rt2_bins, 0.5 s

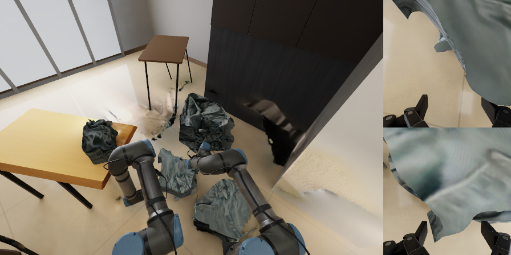R 731 -27 134, -8 25 -96, 72 69 12, 88. L 552 321 147, 29 -1 -96, -50 -85 -14, 88. Camera -93 23 1515, 70 0 -72, 3 -100 3

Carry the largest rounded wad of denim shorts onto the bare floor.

0 124 126 128 127 129 129 0 129 129 129 128 128 132 0
